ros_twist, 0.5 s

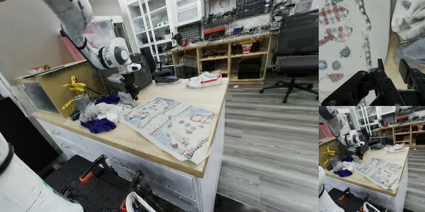R 605 204 70, -2 2 -100, 30 95 1, 30. Camera 55 -361 381, 72 51 -47, 47 -86 -21

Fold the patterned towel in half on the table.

twist: {linear: {x: -0.001, y: -0.001, z: 0.001}, angular: {x: 0.00, y: 0.00, z: 0.00}}
gripper: {position: 0.030}
